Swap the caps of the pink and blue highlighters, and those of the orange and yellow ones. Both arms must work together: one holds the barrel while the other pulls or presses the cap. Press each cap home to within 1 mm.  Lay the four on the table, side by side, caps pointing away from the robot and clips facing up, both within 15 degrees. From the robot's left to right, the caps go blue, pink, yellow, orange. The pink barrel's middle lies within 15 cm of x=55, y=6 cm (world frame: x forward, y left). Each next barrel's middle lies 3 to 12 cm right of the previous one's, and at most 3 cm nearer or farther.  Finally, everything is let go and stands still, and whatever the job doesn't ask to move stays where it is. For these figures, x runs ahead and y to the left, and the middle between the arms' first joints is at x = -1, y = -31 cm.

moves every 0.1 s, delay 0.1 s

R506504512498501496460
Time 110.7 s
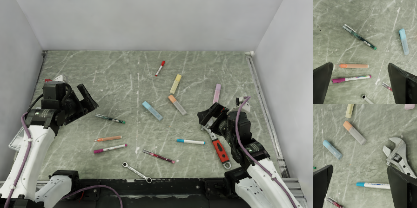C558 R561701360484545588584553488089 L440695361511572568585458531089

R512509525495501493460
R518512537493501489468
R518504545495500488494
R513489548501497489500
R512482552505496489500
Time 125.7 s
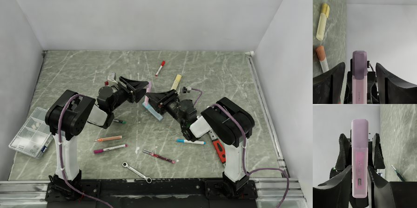C558 R499706388434502575500600497023 L498707400568502573500400503049

L505502501
L502502501
L500503502
L499502502
L500502501
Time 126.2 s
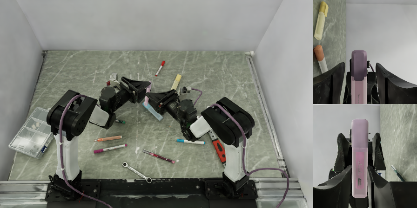C558 R499706388434502575500600497023 L500707400568502573500400503049

L500502501
L500502501
hold
hold
hold
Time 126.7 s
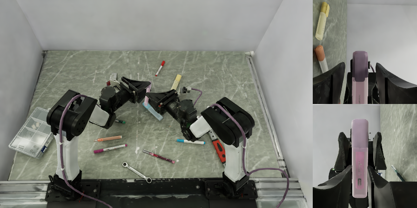C558 R499706388434502575500600497023 L500707400568503573500400504049

L500500500500501501460
L500500500500501501460
L500500500500501501462
L499499500501500501478
L500498500501500500478
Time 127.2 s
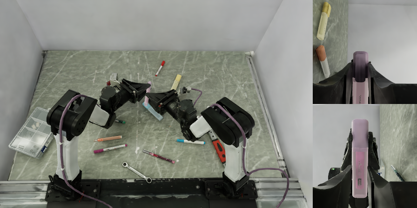C558 R499707388434503575500600496023 L500708400568504573501400505023

L500498500501500500478
R496500495500497500490 L497497503501498500490
R493501490500495500490 L494496507501496500490
R490502485500492499490 L492495510501494499490
R487502480500490499490 L491494512502493499490
R483503475500487499490 L489493515502492499490
R481504471500485499490 L487492518502490499490
R481504471499485499490 L487492518502490499490
R479504467499483499490 L485491520503488499490
R477505464499481499490 L483490522503487499490
R475505461499480499490 L481490524503486499490
R476505461499480499490 L481490523503486499490
R474505459499479499490 L480489525503485498490
R473506456499477499490 L478489526503485498490
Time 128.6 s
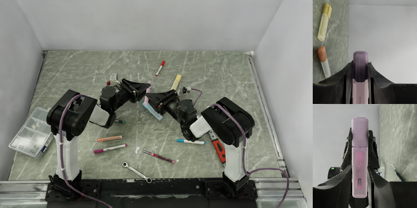C558 R499707387433503574500600496023 L499708401566505575502400505023

R475506457499479499490 L480488523504487498490
R489506473499487499490 L486493514502491499490
R498506486499494499490 L491496508501494499490
R501506491499497498490 L494496505501496499490
R502506493 L495496504501497499490
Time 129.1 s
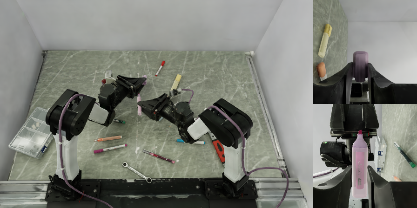C558 R491707376419503559501600496023 L495706407557503582501400502023

R503506494 L496496503
R503506495 L496496502
R503506495 L496496502
R503506495 L497496502
R502504496 L497496501
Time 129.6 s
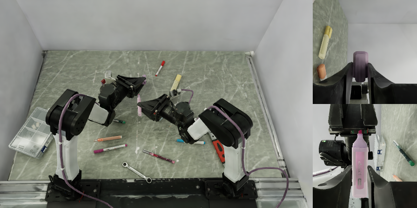C558 R491708376419504558502600496023 L494706408556503583501400502023

R501501498 L498496501
L499496500
L500496500
L500496500
L500497500
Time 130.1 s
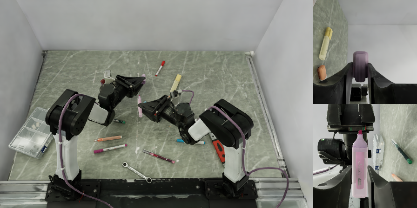C558 R491708375419505558502600496023 L494706408555503583501400502023

L500497499
L500497499
L500498499
hold
hold
hold
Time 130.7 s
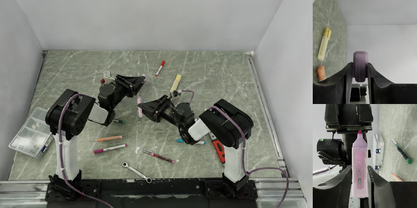C558 R491708375419505558503600495023 L494705408555501584501400501023

hold
R511502500501499495490 L492502498501502505490
R522504501502498489490 L483504497502503511490
R528506501504497481490 L480507495504504518490
R529506504505497476490 L484512490504506524490
R525512502505497472490 L492520485503509528490
R522522498503496469490 L497529482501510531490
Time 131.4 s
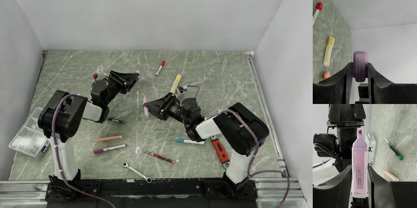C558 R499706375419513557517599501023 L486702410554502584512401494023

R521527499502496467490 L496534482500510532490
R521525501503495467490 L494535483500509533490
R522520504504496468490 L494534483501509533490
R523517505505496468490 L493532484501509532490
R525517505505497468490 L493531484501510532490
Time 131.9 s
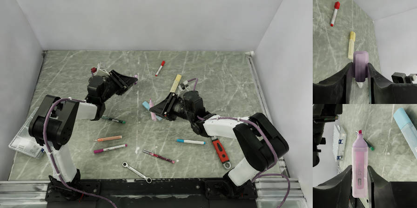C558 R505711372424538553549586509023 L484706407558516580543411487023

R526517506505498467490 L492529485501510532490
R527516506506499467490 L492526486502510532490
R528515506506499467490 L493522488503510531490
R528514506507499467490 L493521489504509531490
R526513505507498468490 L492521489504509531490
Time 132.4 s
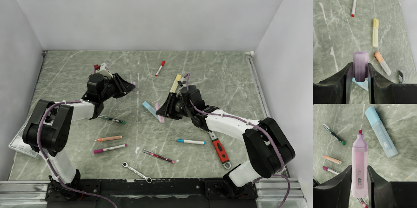C558 R513715372439559553576563518023 L480712403556532576568430479023

R526513504507498468490 L492522489504508531490
R527512505507498468490 L492522489504508531490
R527513507508499468490 L493521489504509532490
R527515508508499468490 L493521490504509532490
R527526508508499468490 L491522490504508532490
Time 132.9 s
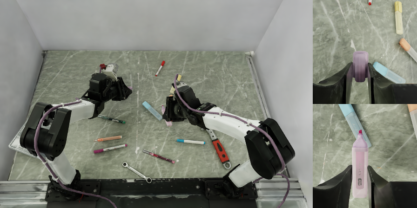C558 R521720371458572555591532527023 L476718401549545575585458469023

R526535508507500469490 L491522490504508530490
R522532509505501476490 L493518491503506523490
R518532508503502483490 L493523492502506521490
R514530507502503489490 L493526492502505520490
R510531507502503492490 L494531491501505519490
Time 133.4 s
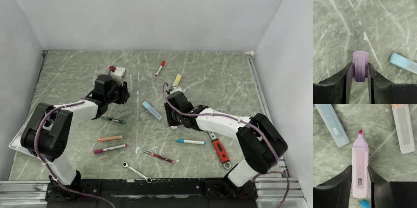C558 R526728371475578558594506532023 L474722400540552575591484462023

R507526507502503494490 L495532489499505516490
R505517507502503496490 L496535489497504512490
R503509508503503497490 L496536489496503509490
R503506507503503498490 L498534490496503507490
R504507506502503497490 L499533489496503506490
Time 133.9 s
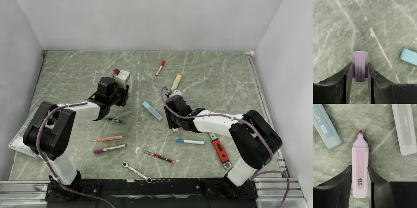C558 R527733372478578558595503532023 L472726400536554576591497459023

R505508505501503497490 L501530490496503505490
R506508504501503497490 L501529490496502504490
R505508503500503497490 L501529490496502504490
R504505502 L501528489496502504490
R502503502 L501525488496503504490
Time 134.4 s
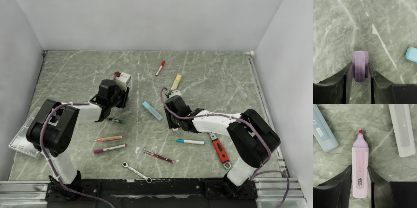C558 R528735373480578560595501531023 L472729400535554576591498459023

R502502500 L501522488496503504490
R501502499 L501521489495503504490
R501501499 L501521489495503504490
R501502499 L501521488495503504490
R501502499 L501519489495502503490
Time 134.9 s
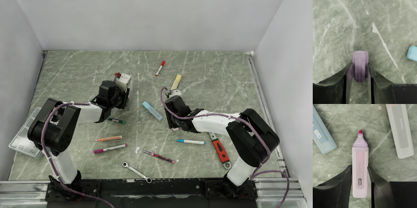C558 R528735373481577561595500530023 L472731399535555576591499459023

R501501499 L500514491496501502490
R501501499 L500506496
R501501499 L499502499
R501501499
R501501499
R501501498499500500518 L499501499499500500518
R501501498499500500518 L499501499499500500518
